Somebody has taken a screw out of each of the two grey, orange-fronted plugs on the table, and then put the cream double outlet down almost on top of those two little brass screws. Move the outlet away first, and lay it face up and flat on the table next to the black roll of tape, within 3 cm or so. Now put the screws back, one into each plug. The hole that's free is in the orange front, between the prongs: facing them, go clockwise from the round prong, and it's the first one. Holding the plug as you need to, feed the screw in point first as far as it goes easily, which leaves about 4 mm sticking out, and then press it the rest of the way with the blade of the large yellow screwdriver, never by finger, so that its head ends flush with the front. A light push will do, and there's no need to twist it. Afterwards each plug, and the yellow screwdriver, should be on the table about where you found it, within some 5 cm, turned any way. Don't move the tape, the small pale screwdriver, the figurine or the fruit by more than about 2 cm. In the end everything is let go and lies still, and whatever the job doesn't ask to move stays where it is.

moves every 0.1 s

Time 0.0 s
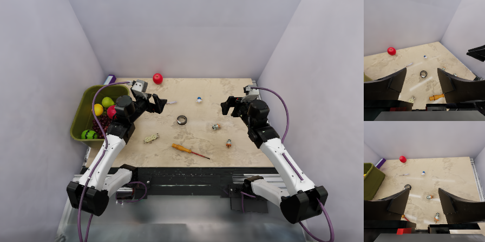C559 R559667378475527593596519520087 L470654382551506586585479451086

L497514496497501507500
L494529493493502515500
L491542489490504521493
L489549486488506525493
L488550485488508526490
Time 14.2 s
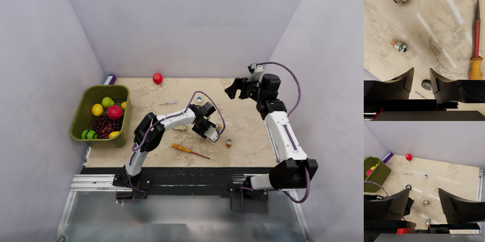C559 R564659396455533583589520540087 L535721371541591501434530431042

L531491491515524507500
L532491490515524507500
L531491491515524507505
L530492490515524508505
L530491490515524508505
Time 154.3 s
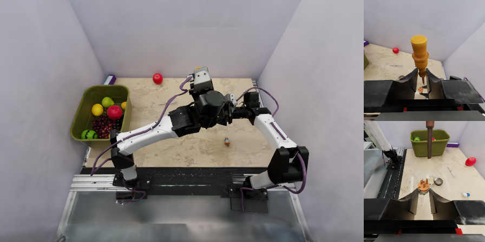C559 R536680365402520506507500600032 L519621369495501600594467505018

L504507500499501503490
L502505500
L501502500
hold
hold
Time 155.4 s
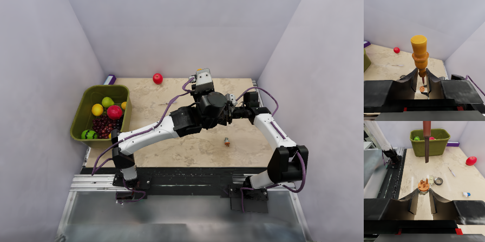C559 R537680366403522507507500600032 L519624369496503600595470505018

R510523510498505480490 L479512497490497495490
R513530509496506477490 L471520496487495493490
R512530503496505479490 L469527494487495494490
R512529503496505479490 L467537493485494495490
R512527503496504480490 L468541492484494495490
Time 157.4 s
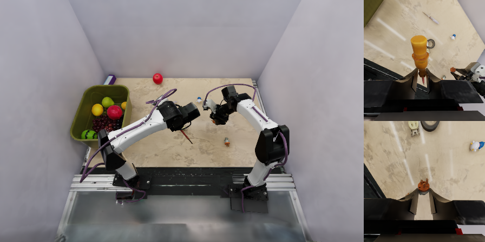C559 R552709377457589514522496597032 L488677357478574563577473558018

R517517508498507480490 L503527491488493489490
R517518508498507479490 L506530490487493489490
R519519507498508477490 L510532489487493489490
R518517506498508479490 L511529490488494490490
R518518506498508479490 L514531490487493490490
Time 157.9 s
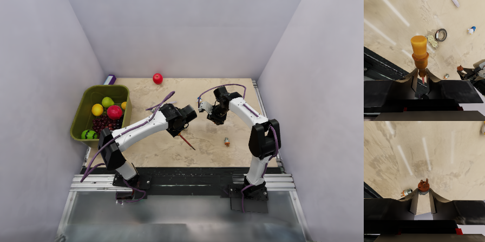C559 R555716381480597513525493596032 L489692353481588544568479570018

R519518506498508479490 L518534490486493490490
R519516506499507480490 L517535491486493492490
R517518504499506482490 L519539489485493493490
R516519502500505484490 L522539489484493492490
R514517502500505486490 L521535489486493492490
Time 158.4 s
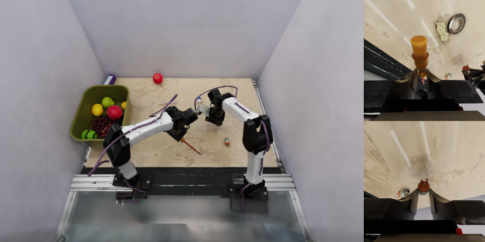C559 R559723382498599510528491596032 L495706348486596525560488579018

R512519502501504489490 L522537488485493492490
R509522502502504492490 L523538488485493492490
R507521502502503494490 L523535489485493492490
R507523500502503495490 L521537490487494493490
R506523499501503495490 L518534491489494494490
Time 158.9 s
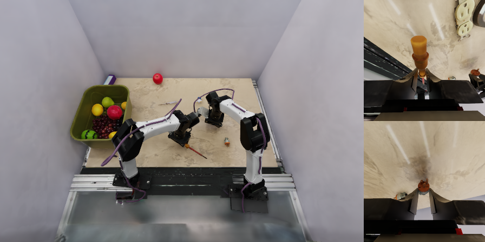C559 R560728383502599511529489595032 L502720345492599507554498584018

R506521498501502496490 L514529492491495495490
R506515499501502496490 L510526495494497496490
R506510498501502496490 L507522497497498497490
R506507498501502496490 L504519498
R506506497501502496490 L503516499
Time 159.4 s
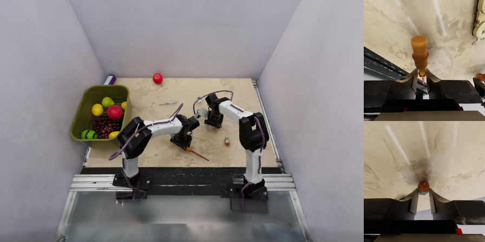C559 R560732384502599511529488595032 L504729343495600501551501586018

R507506496500502496490 L502511499
R507507496500502496490 L501510499
R506505496500502496490 L500510499
R504503498500501497490 L499512498
R502501500 L498513497
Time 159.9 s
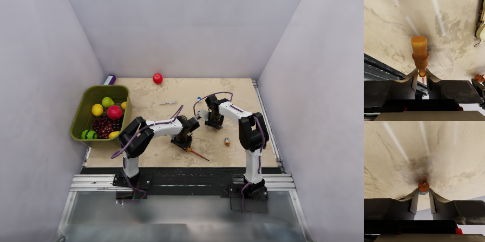C559 R561733383506599511530488595032 L505732344497600502551500586018

L498513497
L498509497
L499506498
L499504498
L498503498
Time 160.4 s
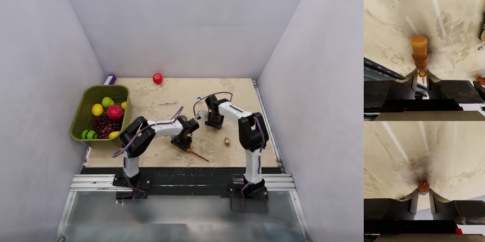C559 R562733383507599511530487595032 L505734344497600502551500586018

L498503497
L497503497
L497503497
L498502497
L499501498
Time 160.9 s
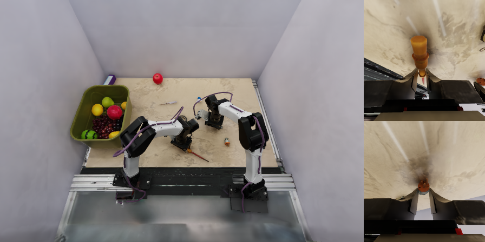C559 R562733383507599511530487595032 L505735343496600502551500586018

hold
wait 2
R499496501501500501516 L500497499500500500516
R499493501502500501516 L501494500500500499516
R498475505507500503515 L505476503504500494515
R496457508512500505500 L509458506508500489500
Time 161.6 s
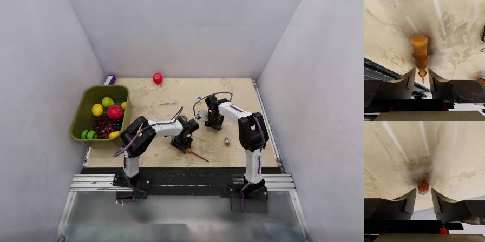C559 R562733383507599512530487595046 L505734343497600502550500586033

R496446508514500506500 L508447507510500486500
R497438506516500506500 L507441506511500486500
R501438493513500505500 L494445497508500489500
R505443480509500504500 L481452489505500494500
R506461478504500502500 L481467489502500497500
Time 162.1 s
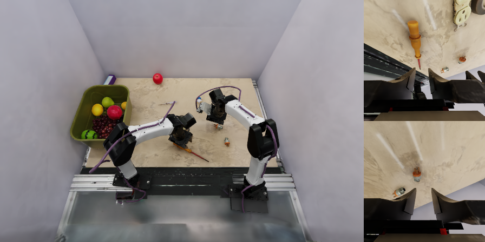C559 R561714384500596527531474591046 L506716344512599512549483586033

R504477481 L486480492
R502490488 L492492497
R501498490 L495499499
R501498492 L497499500
R501498492 L497499501
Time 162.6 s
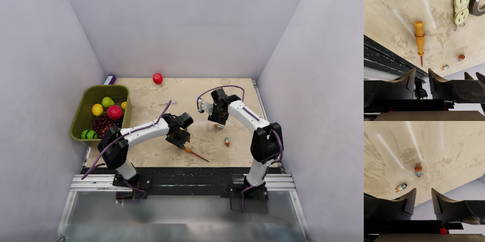C559 R562711381500596527531474592046 L503713342512599512549484586033

R500497494 L498499501
R500495496 L498499501
R499493499
R499494500 L500498500
R499497501 L501497500
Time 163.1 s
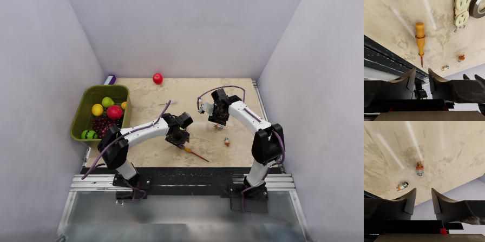C559 R562710380500596528531474591046 L503713342511599512548484586033

L501497500
L501497500
L501498500
L501498500
hold
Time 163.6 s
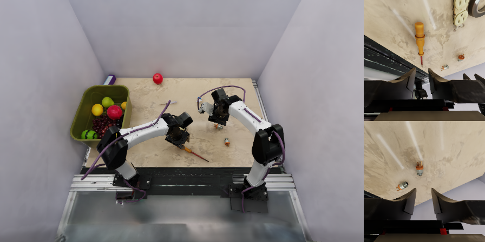C559 R562709380500596528531474591046 L503712342512599512548483586033

hold
hold
hold
hold
hold
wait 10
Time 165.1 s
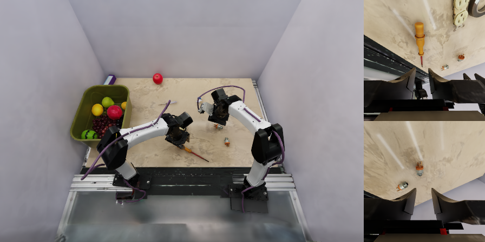C559 R562710380500596528531474591046 L503712342512599512549483586033

hold
hold
hold
hold
hold
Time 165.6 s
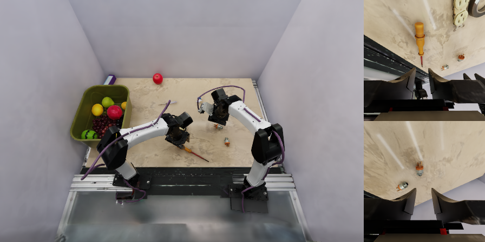C559 R562710380500596528531474591046 L503712342512599512549483586033

done
